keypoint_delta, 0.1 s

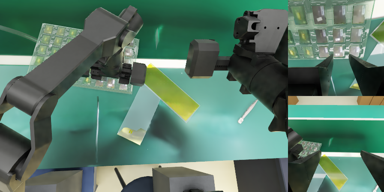R 198 317 201, -5 65 76, 100 1 5, 85. L -30 549 205, -1 100 -4, 99 0 -13, 33. Camera 590, 12 95 27, 99 -12 0

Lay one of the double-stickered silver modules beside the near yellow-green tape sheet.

R500500500500500500500500500 L500505501504500498496500499
